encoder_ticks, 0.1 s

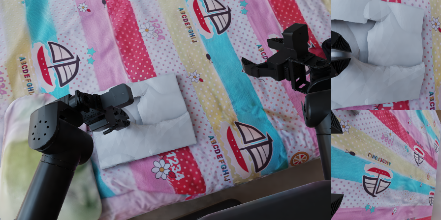R joints 7 -10 -16 -115 10 46 41, 479 -332 162, 77 23 -59, 29 -96 -1, 94. L joints -26 27 -42 -89 -28 28 -75, 427 91 77, -3 -41 -91, -100 7 0, 9. Camera 160 54 929, 29 -10 -95, -34 -94 0
2133,1940,1869,744,2163,2573,2511,94,1749,2360,1574,1038,1729,2362,1198,9

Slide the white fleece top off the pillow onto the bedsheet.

2133,1940,1869,744,2163,2573,2511,94,1762,2378,1582,943,1709,2423,1177,0
